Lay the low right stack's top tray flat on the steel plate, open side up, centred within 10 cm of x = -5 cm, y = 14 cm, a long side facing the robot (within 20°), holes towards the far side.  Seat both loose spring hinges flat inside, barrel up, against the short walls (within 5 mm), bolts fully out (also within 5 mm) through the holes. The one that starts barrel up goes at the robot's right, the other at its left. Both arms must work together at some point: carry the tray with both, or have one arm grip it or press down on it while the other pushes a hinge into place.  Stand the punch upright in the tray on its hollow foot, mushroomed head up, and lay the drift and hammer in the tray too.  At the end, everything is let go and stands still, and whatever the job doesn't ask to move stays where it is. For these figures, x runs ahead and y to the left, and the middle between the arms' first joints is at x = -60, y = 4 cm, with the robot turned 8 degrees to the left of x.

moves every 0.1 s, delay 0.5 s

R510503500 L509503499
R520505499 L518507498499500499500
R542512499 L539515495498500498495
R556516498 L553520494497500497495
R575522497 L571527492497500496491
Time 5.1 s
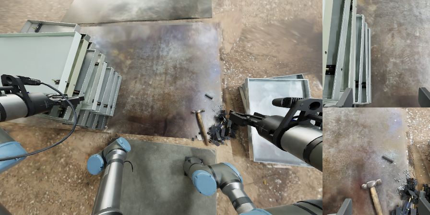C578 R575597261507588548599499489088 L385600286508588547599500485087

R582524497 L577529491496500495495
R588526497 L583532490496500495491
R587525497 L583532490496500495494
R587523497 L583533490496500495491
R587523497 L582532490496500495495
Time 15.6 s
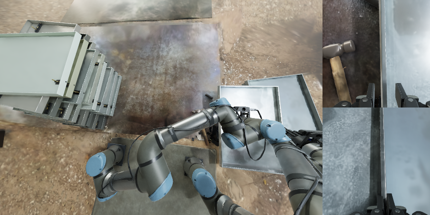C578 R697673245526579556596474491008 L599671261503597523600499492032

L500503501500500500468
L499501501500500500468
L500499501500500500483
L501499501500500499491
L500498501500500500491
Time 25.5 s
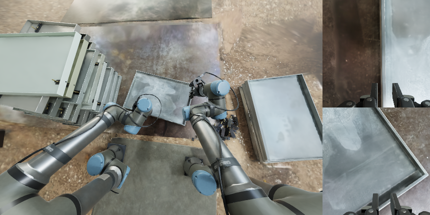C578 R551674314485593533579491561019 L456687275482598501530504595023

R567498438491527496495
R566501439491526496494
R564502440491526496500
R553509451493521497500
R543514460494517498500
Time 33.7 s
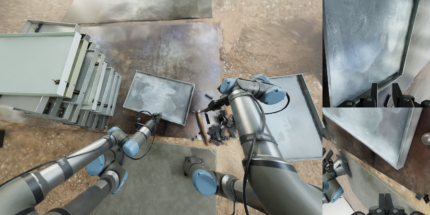C578 R560658275425553459563577485004 L488664270545560566505424565022

R469492513494497516497 L533481499522501479500
R486497506497499507497 L532485505514501488500
R494499502 L533486508505501496500
L529489511
L525490511
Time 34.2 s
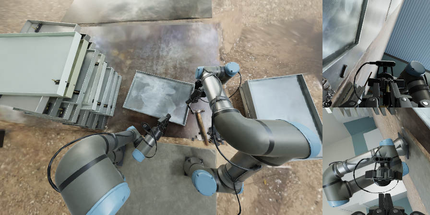C578 R529649287416496445516594469004 L504652267560511579475408532019

L514496507
L506498502
hold
hold
L502501507499502501500
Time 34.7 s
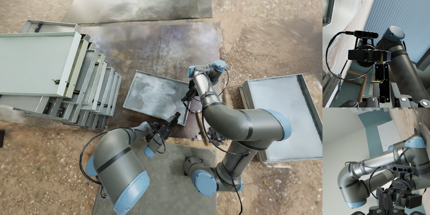C578 R523647290418486444507594466004 L518646270561490579462409518019

L504502515499503503500
L507502522498505504500
L508501522498505505500
L509499518498504503500
L509498514
L510498510
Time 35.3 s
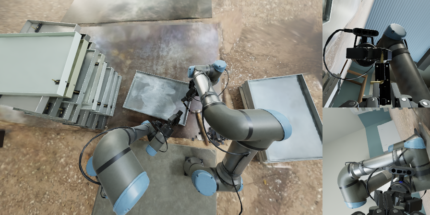C578 R523647290418486444507594466004 L521645273562491578463409519019

L510499509
L507500505500500500481
L503500502500500500481
L501501500500500500481
L500501500500500500492
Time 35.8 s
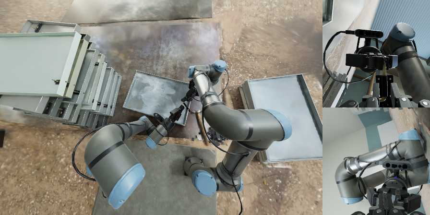C578 R523647290418486444507594466004 L525645281567496575469408523019

L500501500500500500492
L500501500500500500492
hold
hold
hold
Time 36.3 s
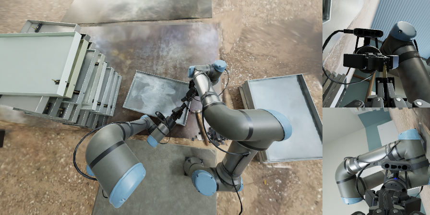C578 R523647290418486444507594466004 L527645283567496574469408523008

hold
R499500500500500500519
R499500500500500500519
R500500500500500500519
R500500500500500500508 L500499500
R507501506
R514503511
R525505515500500499500 L493502506498499502492
R530507514500501498500 L487505512496498505492
R538510498503505486500 L472512526490497511492
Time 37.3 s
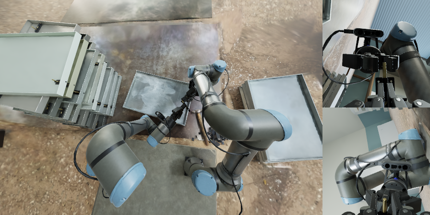C578 R523647290418486444507594466023 L527645283567496574469408523007

R542514482506510475500 L463516534487497516492
R550515466508515464500 L452520545483496520492
R554516463509516461500 L449522548481495522492
R557517459510517458500 L445523551480495523492
R557518459510516458500 L444523550480495523492
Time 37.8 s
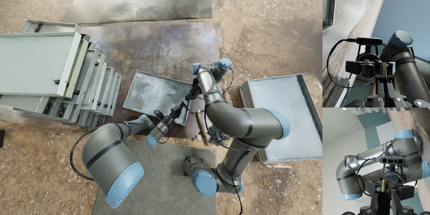C578 R532649294417489445509594467023 L524647286565502576473407526007

R558518458510517459500 L444523550481495523492
R559518459510517459500 L445522550481495523492
R559517459510517459500 L445522550481495523492
R560516459510517458500 L445522551480495523492
R559518460510517459495 L445522551480495523492
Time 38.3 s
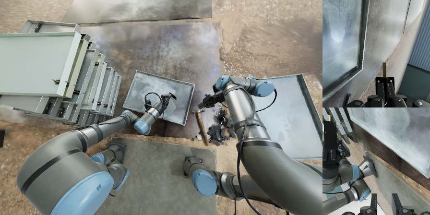C578 R556657279417544466554579471023 L502657307552544573500414551007

R557519461510516459495 L444522550480495523492
R546523469509514465495 L444524549480495523492
R537524476507511471500 L444524550480495523492
R526528484504506485500 L444524550480495523492
R522529486501502494500 L444524549480495523492
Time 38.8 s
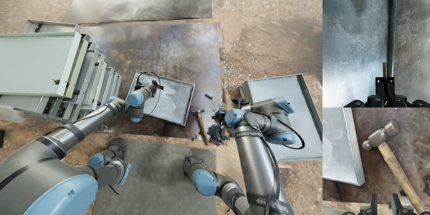C578 R583665259459591495585536462023 L477668330524579556523439576007

R518533489 L451526540482495521492
R515537491 L459528532484496519492
R511534494 L470528521491498511492
R508528495 L476526516496499505492
R504515498 L481527510
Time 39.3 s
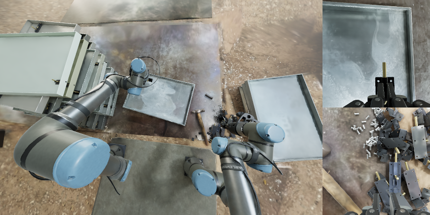C578 R601677247503600509586502449017 L451678353487595528532477592007

R502507499 L482529509
L484529507
L486529504
L490523502
L493517501
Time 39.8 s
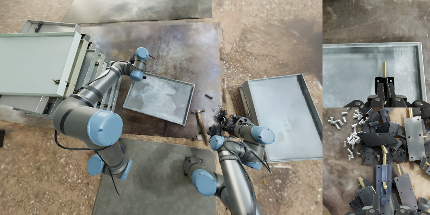C578 R607690244503600509586502449017 L436690366467594511530499595007

L497509500
L499505499
L500502499
L500502499
hold
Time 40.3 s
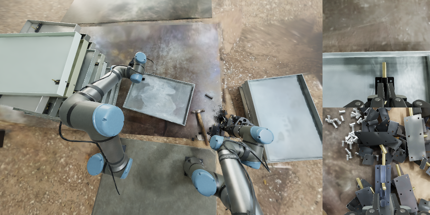C578 R607691243503600509586502449017 L430701368466594511530499595007

hold
hold
hold
L500501499
L500502499
hold
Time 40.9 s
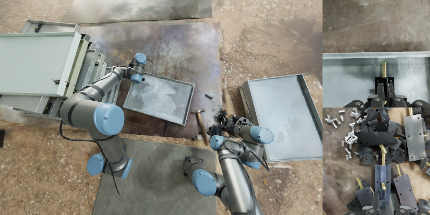C578 R607692243503600509586502449017 L429703368466594511530500595007

L501501500
L501501499
L501501499
L501502499
L501502499
L501502499
L501502499
L501502500
L501502500
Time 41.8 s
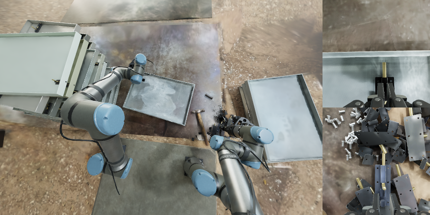C578 R607692243503600509586502449017 L429704368466594511530500595007

L501502500
L501502500
L501502500
L500502500
L500503500
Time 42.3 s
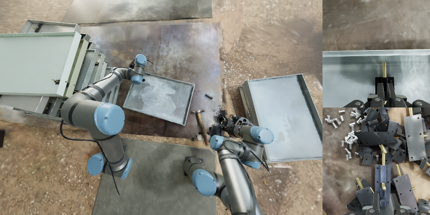C578 R607692243503600509586502449017 L429705367466594511530500595007

L500500500
hold
hold
hold
hold
L499499500
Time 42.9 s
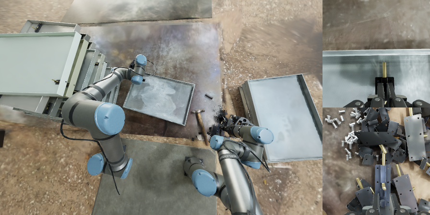C578 R607692243503600509586502449017 L429705368466594511530499595007

L499498501
L496498501
L494498502
L493498503
L493498503
L493498503
L493498503
L493498503
L492498503
L491499503
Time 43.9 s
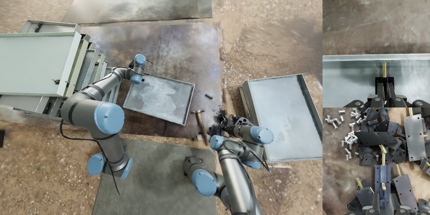C578 R607692243503600509586502449017 L427705368466594511530500595007

L490499503
L492498503
L493498502
L495498502
L495498502
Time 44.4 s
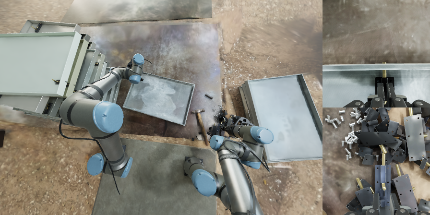C578 R607692243503600509586502449017 L424705369466594511530500595007

L497498501
L498498501
L499498501
L499498501
L499498501
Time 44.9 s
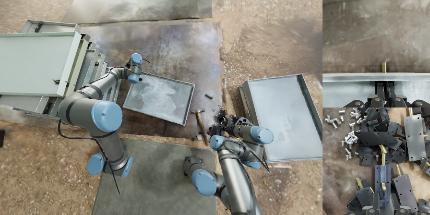C578 R607692243503600509586502449017 L421705370466594511530500595007

L499498501
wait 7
R502504504 L501500500500500500514
R505508509501501500500 L501500500500500500510
R508513514501502501500 L500500500500500500510
R509516515
R506517511 L502494499
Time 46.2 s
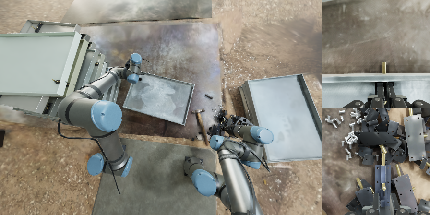C578 R607692243503600509586502449017 L420705370466594511530500595007

R503516506 L504488498
R500512502 L506481498
R500511499 L507478498
R499508499 L510470497
R499506499 L512463496
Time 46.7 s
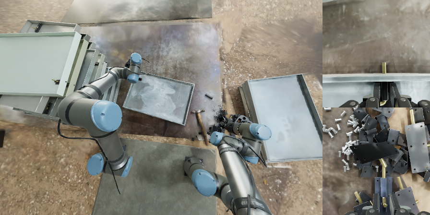C578 R610696248502600509585503447017 L420705371466594511530500595017

R499503499500501500483 L512466497
R499501499500501500483 L509473497
R499501499500500500483 L505487498
R499501499500499500493 L502494499
R499501499500499500493
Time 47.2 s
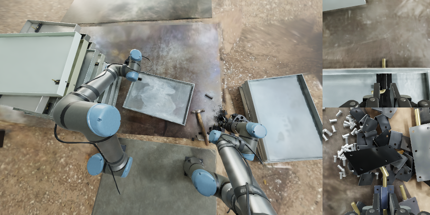C578 R610701249502600510585503447017 L423695369466594511530500595017

R499501499499500500493
hold
hold
hold
hold
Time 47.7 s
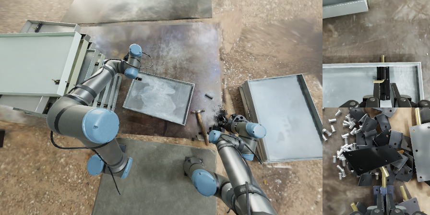C578 R610702249502599510585503447007 L426686368466594511530500595017

R497498495
R495494492
R494488491
R495485493
R496472497
R497459500
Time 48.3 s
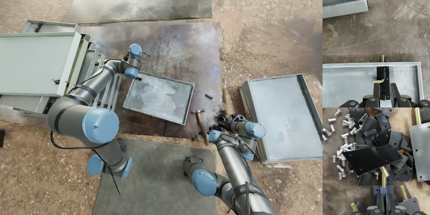C578 R610702249502600509584503447007 L426686368466594511530500595017

R492455511501502500493
R486461518501505500493
R472477535500514499493
R463487547500522499493
R454498558499527499493
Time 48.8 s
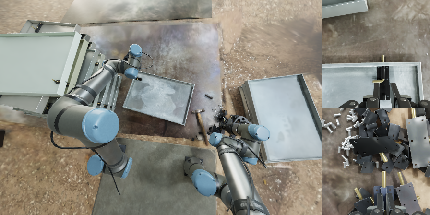C578 R608694246502600509584503447007 L426686368466594511530500595017

R453501561500528499493
R451503562499528499493
R451503561500528499493
R451503561499527499493
R451503561499527498493
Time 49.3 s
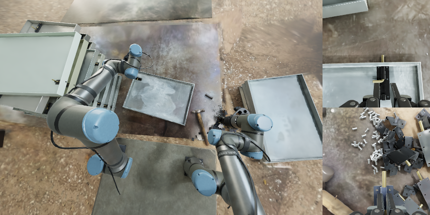C578 R598681260505600508572502431007 L426686368466594511530500595017

R451503562499528498493
R451503561500528498493
R451503561500528499493
R451503561499527499493
R456507556499526499493
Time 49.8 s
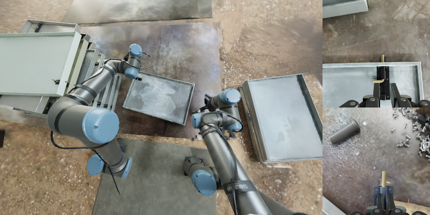C578 R576682289509599504535501406007 L426686368466594511530500595017

R461511551499525499493
R474516535500518499493
R483519524500511499493
R493525512500503500493
R496528511
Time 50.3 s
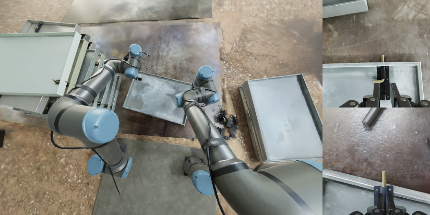C578 R554683317512599499491500400007 L426686368466594511530500595017

R500530507
R502531504
R502525501
R501519499
R500509499
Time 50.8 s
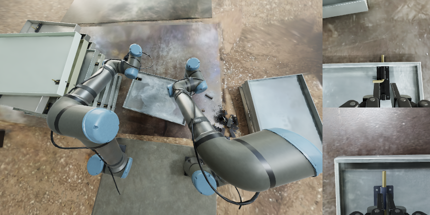C578 R544691331513599496470500405007 L426686368466594511530500595017

R500504499
hold
hold
R501501499
R502502499
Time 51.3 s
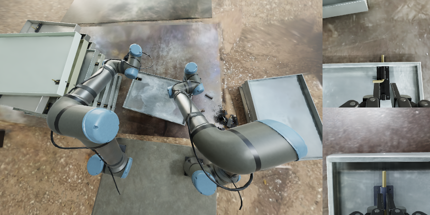C578 R544702333512599496470500404007 L426686368466594511530500595017

R502502499
R502502499
R502502499
R502502499
R502502500
R502502500
R502502500
R501502500
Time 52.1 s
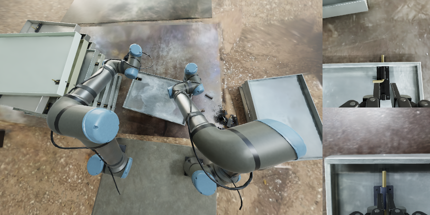C578 R545703332513599496471500404007 L426686368466594511530500595017

R500502500
R500503499
R500503499
R500503499
R500503499
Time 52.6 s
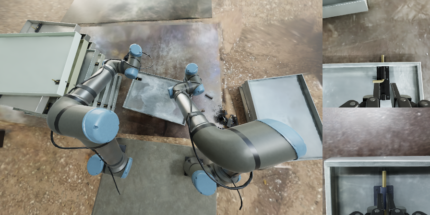C578 R546703332512599496471500404007 L426686368466594511530500595017

R500503499
R500503499
R500500500
hold
R500499500
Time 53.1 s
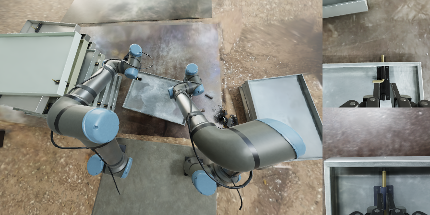C578 R546704333512599496471500404007 L426686368466594511530500595017

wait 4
R502500499
R503499498
R506499497
R507499497
R508499498
R507499498
R508499497
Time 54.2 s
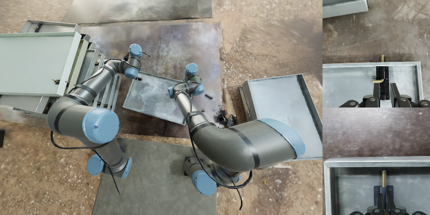C578 R546704333513599496471500404007 L426686368466594511530500595017

R508499497
R510499497
R510499497
R510498497
R508498497
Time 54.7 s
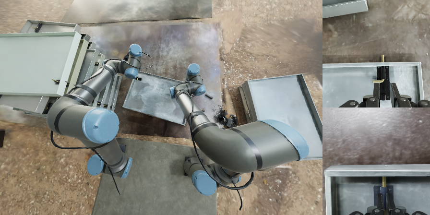C578 R549704332512599496471500404007 L426686368466594511530500595017

R506499498
R505499498
R503499499
R502499499
hold
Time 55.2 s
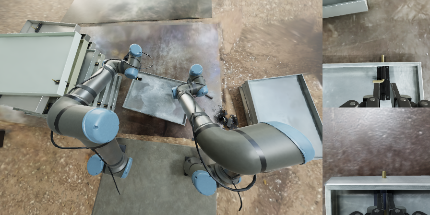C578 R553704330512599496471499404007 L426686368466594511530500595017

hold
hold
hold
R501499500501501500514
R500498500501501500512
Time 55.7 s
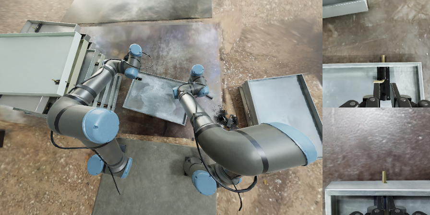C578 R554704330512599496471499404007 L426686368466594511530500595017

R500499500500501500512
hold
R499493501
R498487501
R497477501
R496473502
R495464500
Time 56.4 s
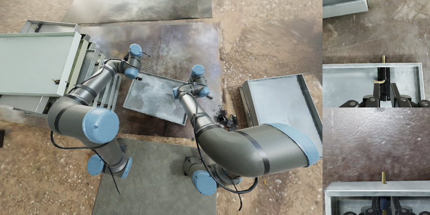C578 R555704330513599496470500405020 L426686368466594511530500595017

R495458500
R498464491500489501500
R501477483500479502500
R506492469499465502507
R509498462498459502507
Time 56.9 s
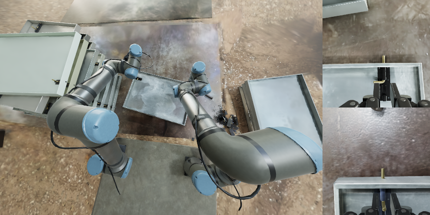C578 R554696330513599495470499405019 L426686368466594511530500595017

R511502457498454502512
R511502457498455503505
R511502457498455503509
R512502457497455503505
R511502457498454503509
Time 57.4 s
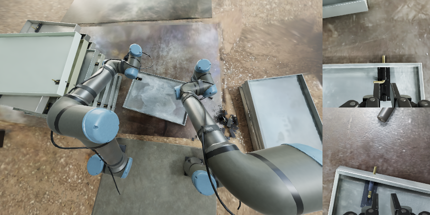C578 R555685322511599498499498400022 L426686368466594511530500595017

R511503457498455503505
R511503456498455503509
R511503456498455502505
R511503458498455503509
R510503460498456503505
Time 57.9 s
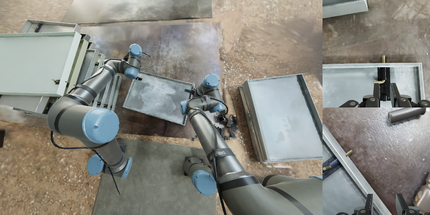C578 R560686302507600501567496426035 L426686368466594511530500595017

R509505464498465502506
R509507465499473501500
R508510471499487501500
R507511474500495500500
R503507486
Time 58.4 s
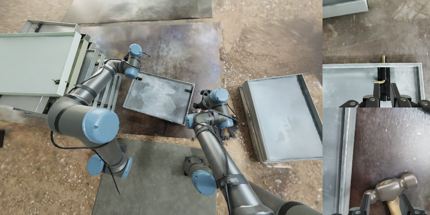C578 R565688283502600501599499489046 L426686368466594511530500595017

R501502494
hold
hold
hold
R500507503
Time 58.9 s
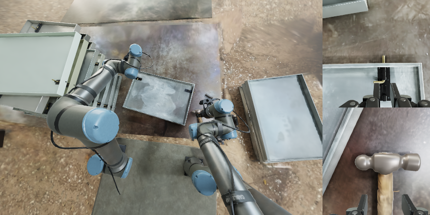C578 R568691269500600499598500520050 L426686368466594511530500595017

R501514505
R502522506
R502525504
R502525502
R501523500
R501518499
R501514499
